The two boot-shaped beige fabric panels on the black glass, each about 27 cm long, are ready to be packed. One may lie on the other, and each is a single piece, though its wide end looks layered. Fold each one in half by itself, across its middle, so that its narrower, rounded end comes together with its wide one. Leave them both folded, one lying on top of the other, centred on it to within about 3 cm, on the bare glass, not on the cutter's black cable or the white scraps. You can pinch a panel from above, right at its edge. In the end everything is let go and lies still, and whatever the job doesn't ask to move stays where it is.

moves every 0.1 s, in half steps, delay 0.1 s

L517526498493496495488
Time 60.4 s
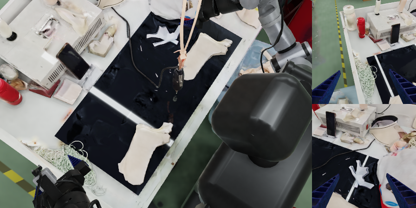C574 R523762417419557516518499598104e614740357 L425731268447556563576499565103e490734189

L533550495483490491488
L540556496482490489494
L538554498483492491488
L541558495481492491488e497478479
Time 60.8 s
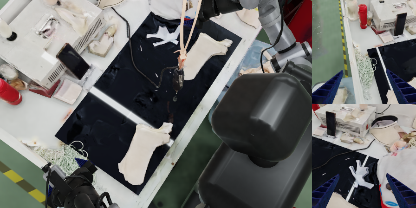C574 R523762417419557516518499598104e614740357 L431741267446567552570501571087e490734189

L540554496482492492493e490470474
L538556495482492492487
L541560495481490488488
L538552498482492489494e477476499
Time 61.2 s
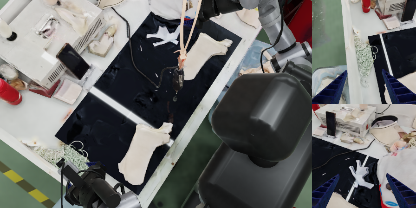C574 R523762417419557516518499598104e614740357 L439753265448577538564506576069e488731187

L538550498483492491487e473470497
L538556495481492491488
L537554496483492491494
L538554498483492491487e478492523
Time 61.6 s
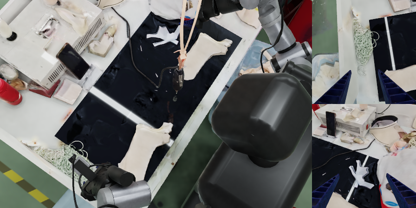C574 R523762417419557516518499598104e614740357 L447764264452584524560511579057e483728190

L541558495482490489488e472486526
L534552493482492492494
L536552495482492489487
L541556495482490489488e464474535
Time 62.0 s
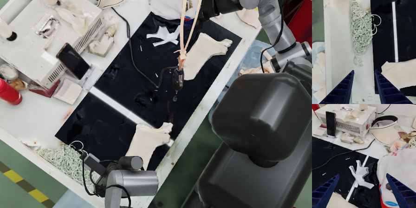C574 R523762417419557516518499598104e614740357 L455776263457590510555516582040e479728196

L537552493482492492494e461468535
L537550493486496494500
L540550493489496494500
L541548492490496495500e496508522
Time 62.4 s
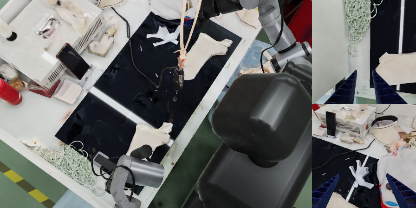C574 R523762417419557516518499598104e614740357 L464787262462593499551522583034e475726202

L523528495496498498500e489492515
L517522498496498498500
L519524497
L521524497496498498500e489492515
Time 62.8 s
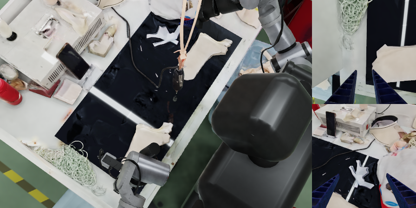C574 R523762417419557516518499598104e614740357 L469792262463593495550524583034e474726205

L519520497e484482515
L510512499497500500500
L509512498
L507510499
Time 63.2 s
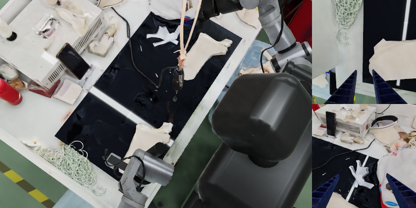C574 R523762417419557516518499598104e614740357 L472796261464593493549525583034e472725208

L509510498499498499500e482476513
L509508498e476468519
L501504499497502500500
L507508499
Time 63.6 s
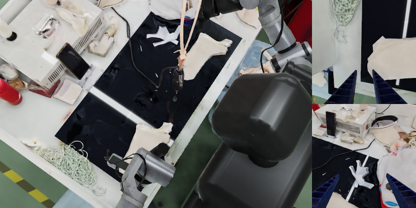C574 R523762417419557516518499598104e614740357 L473797261465593492549525584034e470722210

L504506499
Le488482511
Le487480512
hold
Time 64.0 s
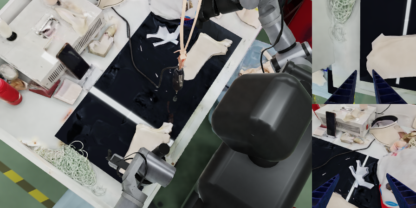C574 R523762417419557516518499598104e614740357 L474798261465593492549525583034e470721211

hold
hold
hold
hold
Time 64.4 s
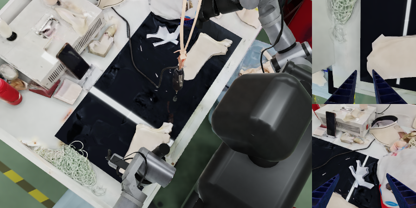C574 R523762417419557516518499598104e614740357 L474798261465593492549525583034e469720211

L499504501
L499508501
L500510503
L501510501499498501500e489484518
L503512500e488480519
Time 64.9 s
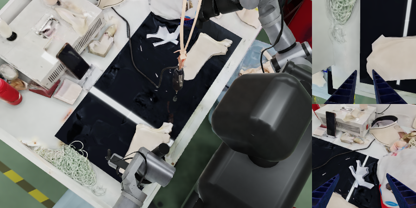C574 R523762417419557516518499598104e614740357 L474800261465593491548526584034e469720212

L497508503
L499508501
L500510503
L501510501e492486510
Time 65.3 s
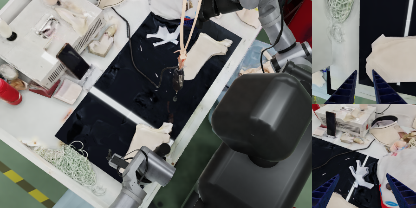C574 R523762417419557516518499598104e614740357 L474802261465593491548526584034e467718214

L501510499e491484511
L494508500
L499510499
L500508500
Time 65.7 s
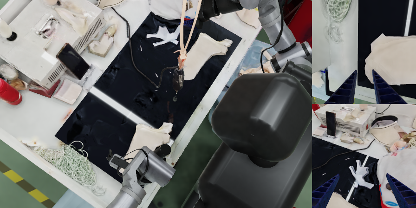C574 R523762417419557516518499598104e614740357 L474803261465593491548526584034e467716216

L501510501
L501510501e495490510
L501512501e494488511
L499506501
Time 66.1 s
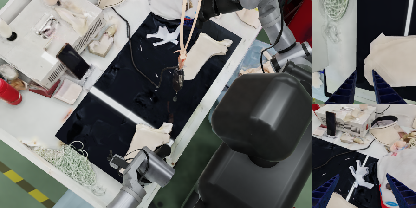C574 R523762417419557516518499598104e614740357 L474805261465593491548526584034e467716216

L500506500
L500510500
L500500500
L500500500
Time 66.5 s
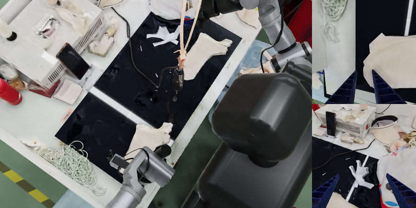C574 R523762417419557516518499598104e614740357 L474806261465593491548526583033e466716217

hold
hold
L500502500500500500467
L500504500501500499467
L499504499500500500482
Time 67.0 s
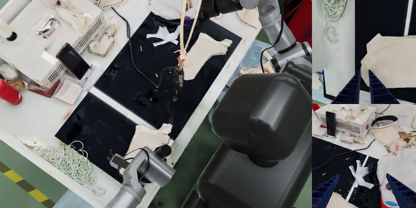C574 R523762417419557516518499598104e614740357 L474806261465593492548526584009e466716217

L499502499500500500493
L499502499500500500493
L499504499500500500493
L499504499e497492506
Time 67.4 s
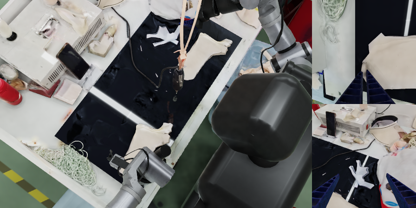C574 R523762417419557516518499598104e614740357 L474807261465593492548526584009e466716217

L499504499e495490507
hold
hold
L500500500
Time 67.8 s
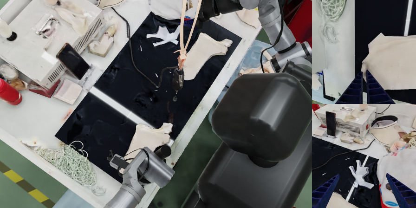C574 R523762417419557516518499598104e614740357 L474807261465593492549526583009e466714218

hold
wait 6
L489460502501502499493
L479420503
L471400513506504500493
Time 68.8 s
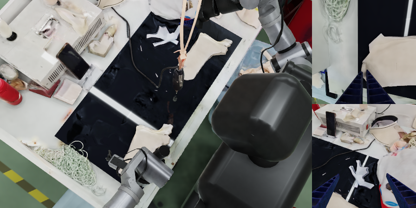C574 R523762417419557516518499598104e614740357 L472799261466594491549526583009e464709216

L474402513504506499493
L472402514504506499493
L475402517506504500493
L498430537506502500493
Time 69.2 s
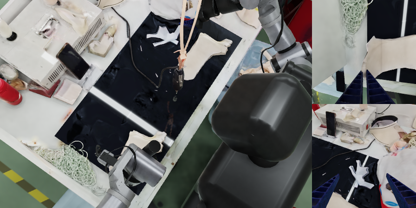C574 R523762417419557516518499598104e614740357 L467779262467594494552523582009e462697214

L523460555506502500493
L530476554504502499493
L530486554
L535496560504500499493e498492572
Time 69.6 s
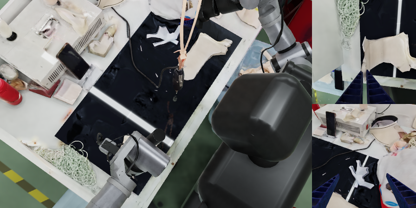C574 R523762417419557516518499598104e614740357 L472773273468595497553521582009e461695222

L535500557e502484568
L531508555
L534518558501500499493
L530518551
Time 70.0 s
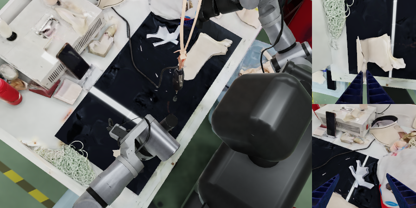C574 R523762417419557516518499598104e614740357 L480775285469595499553519583009e463695237

L527526548503500500493e513502556
L529536550e516502556
L526536544501500499493
L525544539
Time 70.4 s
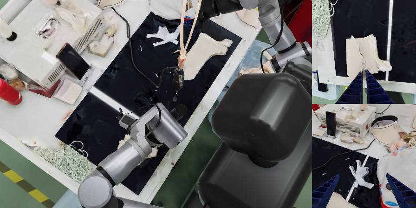C574 R523762417419557516518499598104e614740357 L486782295469595500553517583009e466699248

L521550535503500497493
L520548531
L510530518
L508528512
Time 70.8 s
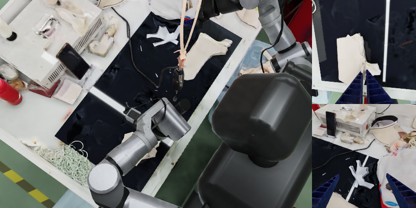C574 R523762417419557516518499598104e614740357 L490790301470596501554516583009e469704254

L507530510e508510512
L508528509e507508510
L502522509
L504518507503500500493
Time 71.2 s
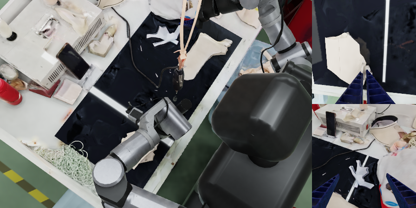C574 R523762417419557516518499598104e614740357 L491796303470596501554516583009e471706256

L504516504
L504512504
L504512504
L504512504
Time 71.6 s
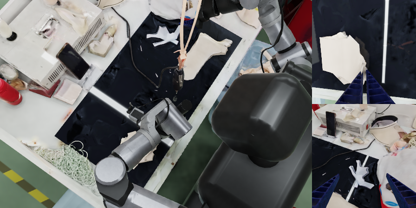C574 R523762417419557516518499598104e614740357 L492799304470595502554515583008e472708257

L504510504
L504510504
L503506503
L501502501501500499519
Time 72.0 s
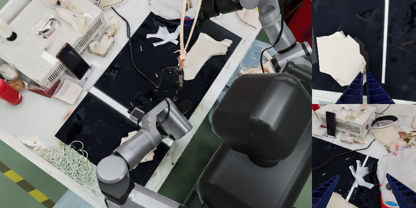C574 R523762417419557516518499598104e614740357 L492800304470595502553515583008e472709257

L501500501501500499519
L501500501501500499513
hold
hold
